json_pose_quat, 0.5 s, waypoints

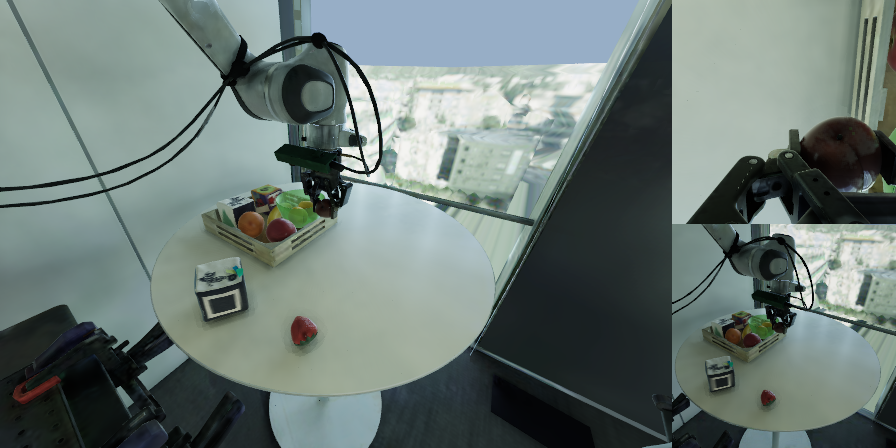R 670 -41 105, 2 2 -100, -1 100 2, 55. Camera 240 -365 377, 72 48 -50, 57 -82 3
{"arm": {"position": [0.670, -0.041, 0.105], "rotation": [0.011, -0.003, 1.000, 0.011], "gripper": 0.055}}

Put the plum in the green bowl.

{"arm": {"position": [0.712, 0.034, 0.157], "rotation": [-0.003, -0.006, 1.000, 0.001], "gripper": 0.014}}
